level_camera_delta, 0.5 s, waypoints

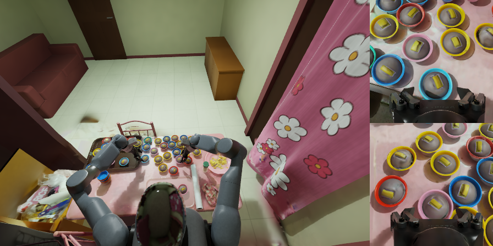R -51 1155 653, -41 91 4, 12 0 99, 81. L -373 1150 666, 32 94 12, 35 0 -94, 85. Camera 1206, -1 74 67, 100 2 0

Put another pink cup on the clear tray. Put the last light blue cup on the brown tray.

R486531503500500501493 L513533503500501499494
